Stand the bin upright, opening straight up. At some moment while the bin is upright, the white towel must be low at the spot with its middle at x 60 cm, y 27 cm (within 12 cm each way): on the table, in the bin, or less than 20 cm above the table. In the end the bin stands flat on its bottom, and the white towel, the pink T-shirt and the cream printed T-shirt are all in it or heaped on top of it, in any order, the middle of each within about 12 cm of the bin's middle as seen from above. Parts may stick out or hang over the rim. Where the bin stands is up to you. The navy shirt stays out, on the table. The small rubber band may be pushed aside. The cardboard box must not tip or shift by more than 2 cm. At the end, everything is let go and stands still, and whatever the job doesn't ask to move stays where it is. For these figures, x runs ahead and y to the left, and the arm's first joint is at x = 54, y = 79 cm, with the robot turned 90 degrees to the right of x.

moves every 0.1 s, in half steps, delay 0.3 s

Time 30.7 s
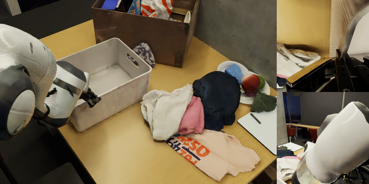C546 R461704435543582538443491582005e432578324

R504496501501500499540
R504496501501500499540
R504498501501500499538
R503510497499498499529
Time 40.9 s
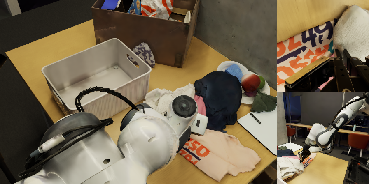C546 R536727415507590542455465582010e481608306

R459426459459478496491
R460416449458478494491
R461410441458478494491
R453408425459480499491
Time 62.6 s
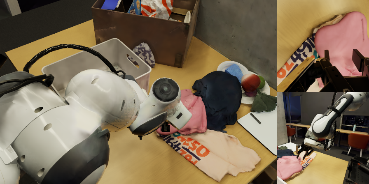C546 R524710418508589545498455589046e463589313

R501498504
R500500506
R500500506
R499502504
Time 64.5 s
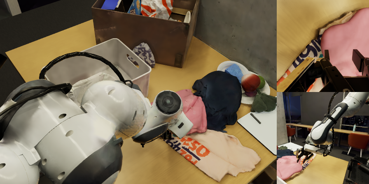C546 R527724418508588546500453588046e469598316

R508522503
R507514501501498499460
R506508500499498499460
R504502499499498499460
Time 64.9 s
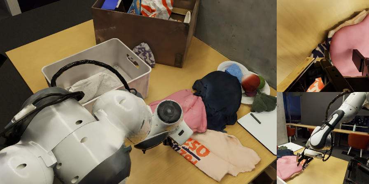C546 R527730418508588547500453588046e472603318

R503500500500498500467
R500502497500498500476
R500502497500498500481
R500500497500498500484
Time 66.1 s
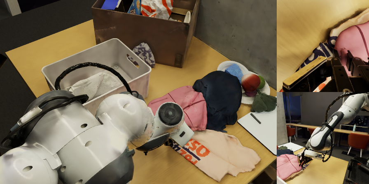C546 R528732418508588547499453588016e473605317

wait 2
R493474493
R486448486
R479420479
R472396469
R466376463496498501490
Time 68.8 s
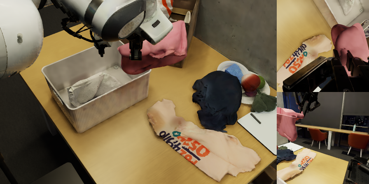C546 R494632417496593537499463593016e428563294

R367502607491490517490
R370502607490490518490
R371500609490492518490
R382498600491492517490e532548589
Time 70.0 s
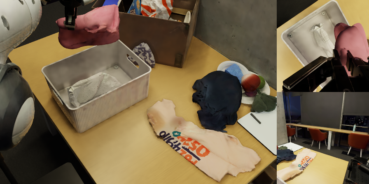C546 R443633452480594527496472596016e435573316

R487486501
R489488503
R492492503
R496498501
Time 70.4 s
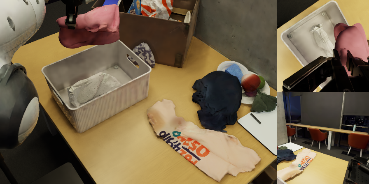C546 R444633453479594526496473596016e436574318

hold
hold
hold
hold
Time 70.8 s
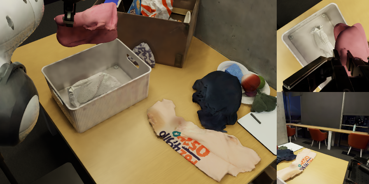C546 R442631453478594525495473596016e435575319

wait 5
R499526499
R501554499
R506590500
R510618501
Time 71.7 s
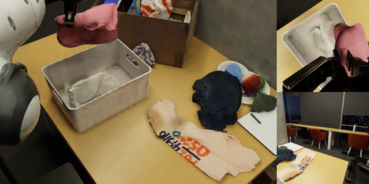C546 R443632454478594525495474596016e435575319

R511634503
R511636500
R511624500
R510610499
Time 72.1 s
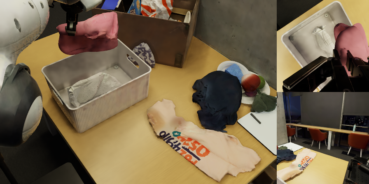C546 R443645454477595523495475597016e437576320

R508592497506498497490
R506580497506498497490
R506574497504498496490
R506572497504498496490
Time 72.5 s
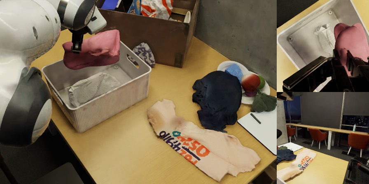C546 R444661454476594523496475597015e439579322

R506574497506498494490
R506576500506498494490
R506576500506498494490
R506576500504498493490
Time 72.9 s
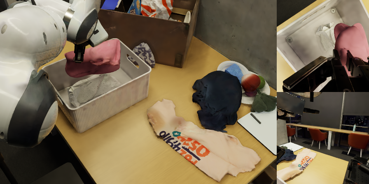C546 R444671454475594523496475597015e441581324

R506576500504498493490
R506576500504496493490
R504574499503496492490
R503576497503496492490e497518520
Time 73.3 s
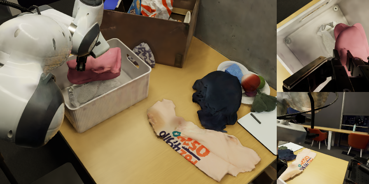C546 R444681454475594524497474597015e442583326

R504560496503498492490e496512516
R504544496501498493489
R506528497503498494489
R507516496503498494489
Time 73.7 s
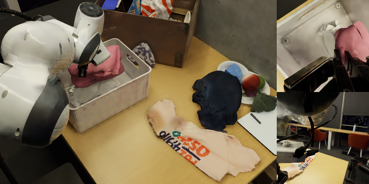C546 R444689454475594525497474596011e443586328

R506512497503498494490
R504512499503496494490
R503512497503498494490
R504510496
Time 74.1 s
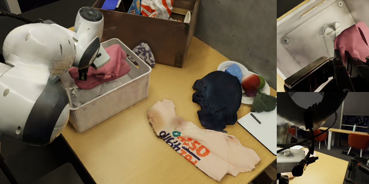C546 R444692454476594524497474597011e443587329

R504510493
R506508492
R504506490
R504506490
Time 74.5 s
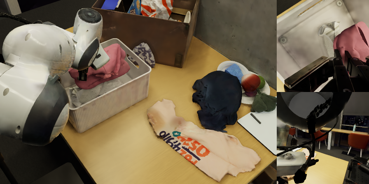C546 R444693455477594526496472596011e443587329

R506506492
R504504493
R501502496
hold
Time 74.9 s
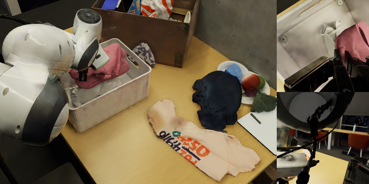C546 R444693454478594526495472596011e443587329

R497494503
R497492506
R497492506
R497492506
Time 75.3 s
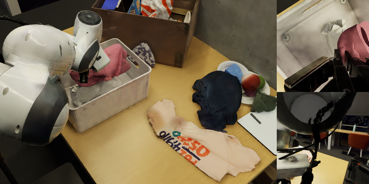C546 R445695453478594525495473596011e443587329

R497492506
R499492504
R499492504
R499494504501500501535
R497494503500500503535
R497494503500500503533
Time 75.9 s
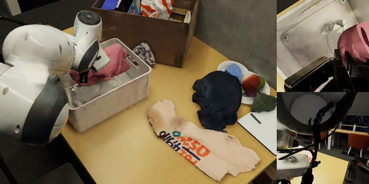C546 R444695453478594525495473596011e443586329

R499496501500500503524
R497498500500500503515
R497500500499500501506
hold
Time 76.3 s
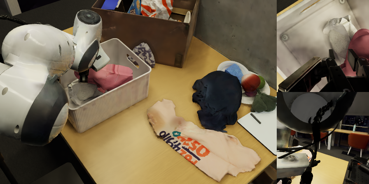C546 R445694454479594526495473596035e443586329

hold
hold
hold
hold
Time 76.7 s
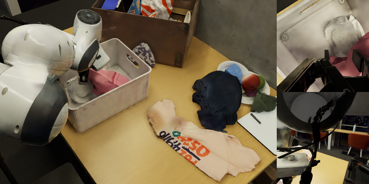C546 R445694454479594526495473596046e443586329

hold
hold
hold
hold
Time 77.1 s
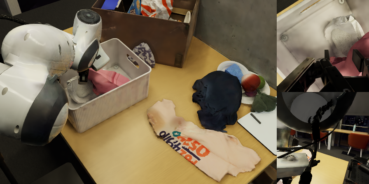C546 R444694454479594526495473596046e443586329

hold
hold
R499470501
R499438501
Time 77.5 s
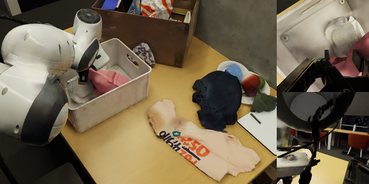C546 R444694453478594525495473596046e443586329

R527410484499508501500
R554392463496516501500
R596418432493530501500
R626452411490538501500
R642488396489544500500
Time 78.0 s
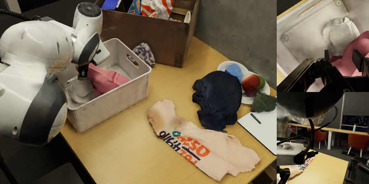C546 R446687454478594525497473596046e443585327

R647510387486546500500
R642520384486546500500
R636518387487546501500
R630526390487542501500
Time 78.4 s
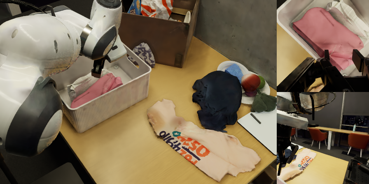C546 R465678445481595525515477596046e444579320

R626536391489540500500
R615552397492534500500
R608564404493530501500
R602574413494526500500
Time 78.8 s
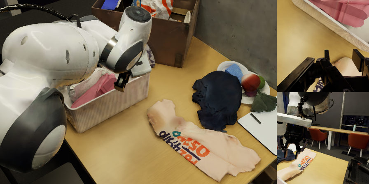C546 R488682430486596523536484592046e447578315

R605582421496524499500e528520503
R606588428499524499500e534528509
R609590431500522497500
R610590435499520496500
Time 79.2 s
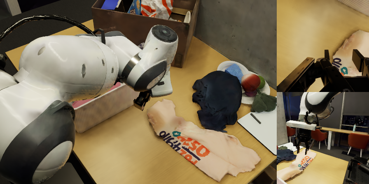C546 R506691415487597519550490586046e452579312

R613588435499518496500
R610580444500516497500
R606574451501516496500
R591562463501512496500
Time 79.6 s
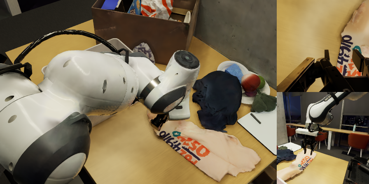C546 R521703402489598516561494579046e458584313

R575550476503508494500
R550532493504504496500
R533518504506500494500
R520508509506498494500
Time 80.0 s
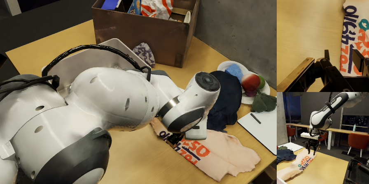C546 R534713392489598515568496573046e464590313

R517504509506496494500
R514504509504496493500
R513506507503496494500
R510506504
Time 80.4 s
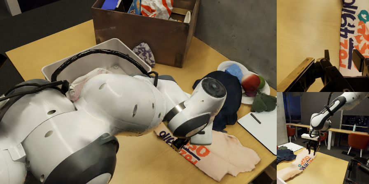C546 R538716391490598515570496572046e467592313

R507506501
R504504501
hold
hold
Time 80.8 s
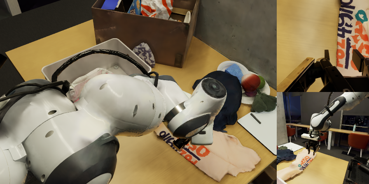C546 R539716392491598517569494572046e467593314

hold
hold
hold
hold
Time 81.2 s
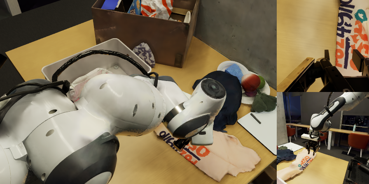C546 R539717392492598517568493573046e467593314

R507524499501502501500
R514546497500504500500
R523574497
R530592499500506500500
R525592500
R521586504
R514564506
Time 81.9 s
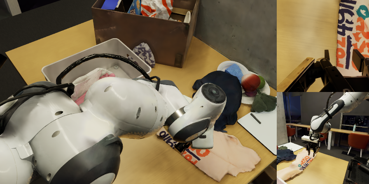C546 R541722391492598516569494572046e468596315

R511546509
R508530509
R507522507
R506514506503500500460
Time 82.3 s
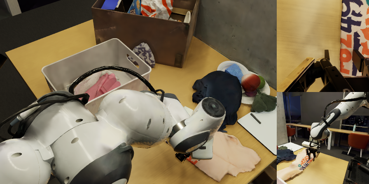C546 R543735391492598516571494570046e472604318

R501512504503500500460
R499512501501500501460
R493514499500498503468
R492516497500498503477
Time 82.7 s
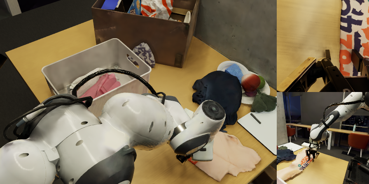C546 R544737392493598517571493570037e473607318

R490518496500498503487
R492514497500500503491
R492514497500500503491
R492514497500500503491
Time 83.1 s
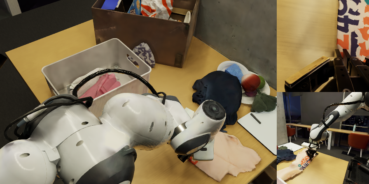C546 R545737392493598517571492570009e473607318

R492514497
R492514497
R492514497
R492514497
R492514497
R492514497
R492514497
R492514497
R492514497
R492514497
R492514497
R492514497
R492514497
R492514497
R492514497
R492514497
R492514497
R482486496
R470460493
R459430490
R448400487
R442374484
R438358477
R432352474
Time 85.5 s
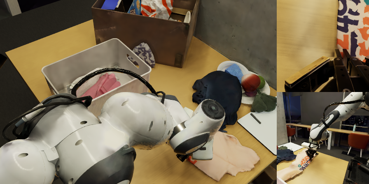C546 R543735393493598518570492571009e473605318

R431350473
R428346476
R426342480
R426330486497502503491
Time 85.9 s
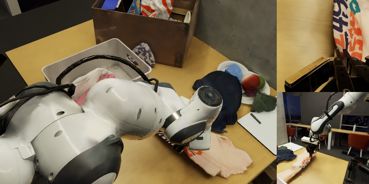C546 R539720393493598519569491572009e467594315

R425320490
R424312491
R424310491
R425312493497502500491
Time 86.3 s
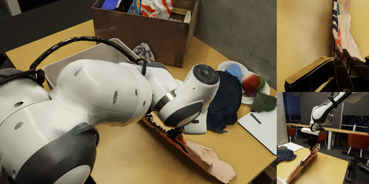C546 R532701394492598519568491572009e459583310

R426316491
R429318494
R434318496
R436318498499504501491
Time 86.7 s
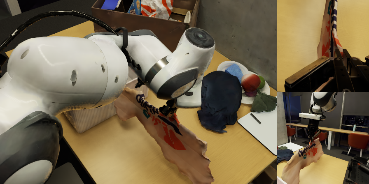C546 R524676397492598519567491573009e448573305

R441318500
R436322510499502501491
R433328518499500501491
R421346542501494501491
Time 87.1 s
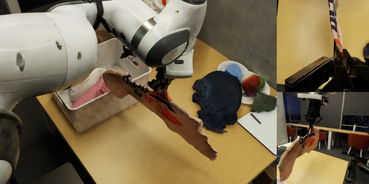C546 R516651399492598519566491574009e440567300

R412362562503490503491
R404398587506484503491
R401426604507482504491
R402462620508478506491
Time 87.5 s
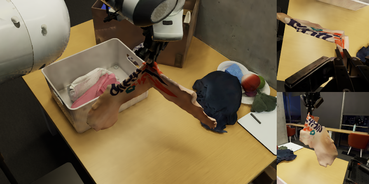C546 R506628404491597521563490577009e435565298

R406486627508476506491
R411498631508476506491
R415500636510474504491
R418498641513474504491
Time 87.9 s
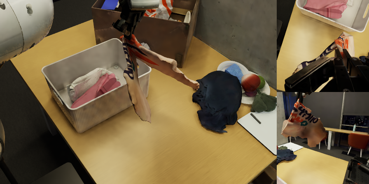C546 R490619420487596525553486584009e435567303

R421494644513472501491
R426500641514474500491
R430508640511476497491e508588610
R442520623510484496491e501586603
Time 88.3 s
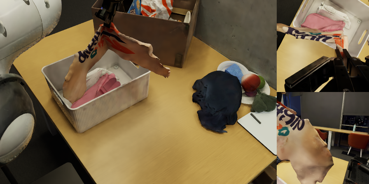C546 R474621440479594526540484590009e438573314

R453528609506492494491
R467526583503498494491
R483518565501502493491
R501500541501506493491
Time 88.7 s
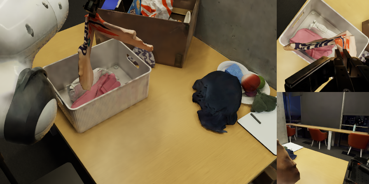C546 R460626459473592529529479593009e440583327

R511484520500508492491
R517474506499508493491
R517470497499508493491
R516472493497508494491
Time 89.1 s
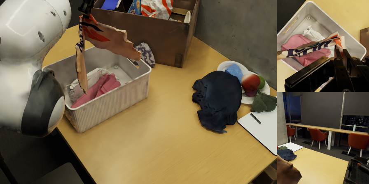C546 R454633469472591529525478594009e439592336

R513476490496508493491
R509482492497506494491
R504488496499504496491
R501496496
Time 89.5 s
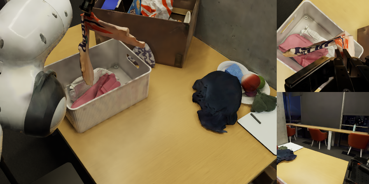C546 R456631470473591530527477594009e439594337

R501500496
R500500494
R500500494
R500500494
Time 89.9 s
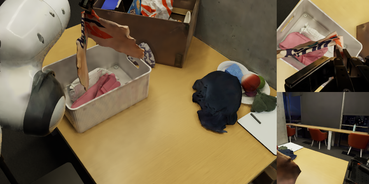C546 R456630470476592530528477593009e439594337

R499500496
R499500496
R499500496
R499500496
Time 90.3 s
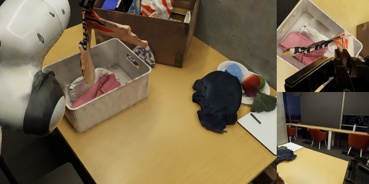C546 R457630470476592530528477593009e439594337

R499500496
hold
hold
hold
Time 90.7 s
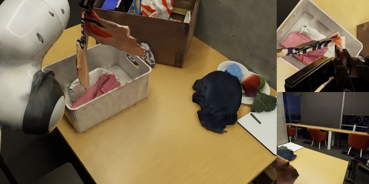C546 R456629469476592530528477593009e438593337

hold
R501500504
R501500504
R500500506
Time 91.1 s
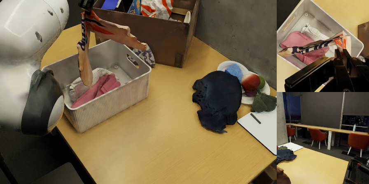C546 R456629469476593529528478593009e438593337

R499500504
R499500504
R499500504
R499500504
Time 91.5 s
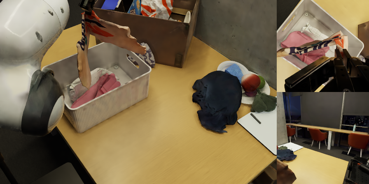C546 R457630469476593529528478593009e438593337

hold
hold
hold
hold
